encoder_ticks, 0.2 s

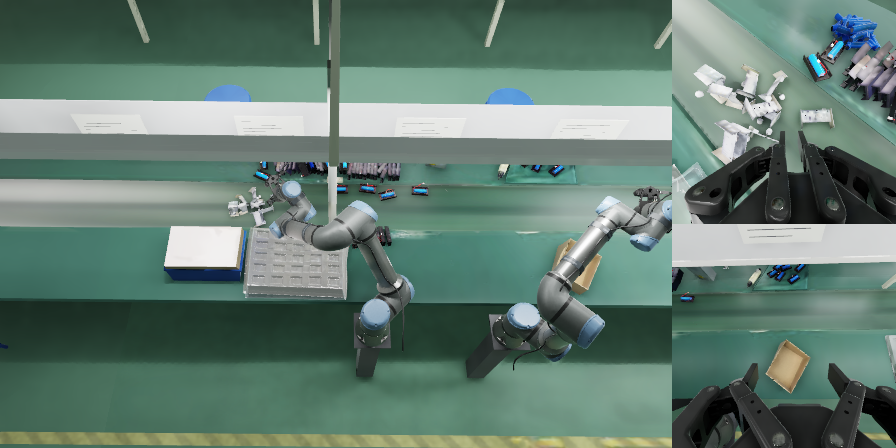R joints -133 -78 -84 -88 109 -40, 307 -655 510, 46 1 -89, 0 -100 -1, 87. L joints -44 -127 -93 -18 89 1, 636 776 89, 38 37 -85, 70 -72 0, 18. Camera -759 472 2286, 50 0 -87, 1 -100 1
536,1164,1094,1047,3289,1595,87,1551,608,986,1845,3058,2060,18

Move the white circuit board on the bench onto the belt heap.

536,1164,1094,1047,3289,1595,87,1561,627,991,1815,3052,2076,18
